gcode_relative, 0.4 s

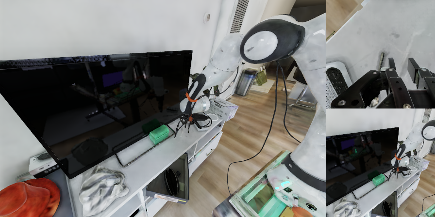R 552 79 86, 4 -1 -100, 48 88 1, 26. Camera 49 577 684, 74 -40 -54, -47 -88 2

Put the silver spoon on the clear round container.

G91 G1 X28.1 Y-34.6 Z1.8 A0.1 B0.0 C-4.3 S26.2
